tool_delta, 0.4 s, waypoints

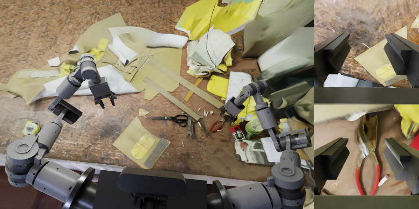R 465 1224 486, 0 100 -1, 65 -1 -76, 46. L -259 1062 493, 9 98 -16, 95 -3 30, 46. Camera 1257, 2 91 42, 100 -2 0

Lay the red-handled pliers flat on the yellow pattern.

R499497525500500496499 L502499498500500501499
